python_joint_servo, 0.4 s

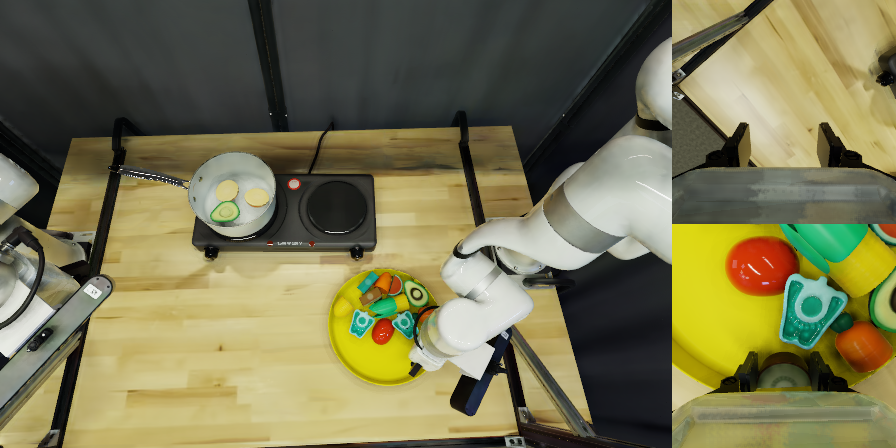R joints 39 1 -23 0 23 -105, -211 -277 20, 0 -1 -100, 80 -60 0, 49. L joints -37 -40 -39 0 79 0, -171 308 285, 0 0 -100, 80 -60 0, 59. Camera -299 -82 886, 40 -2 -91, -4 -100 1
right.servo_j([0.673, 0.009, -0.403, 0.001, 0.396, -1.830])
right.gripper.move(0.049)
left.servo_j([-0.646, -0.699, -0.683, 0.004, 1.377, 0.000])
left.gripper.move(0.059)

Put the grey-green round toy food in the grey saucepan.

right.servo_j([0.673, -0.061, -0.405, 0.003, 0.466, -1.831])
right.gripper.move(0.006)
left.gripper.move(0.060)
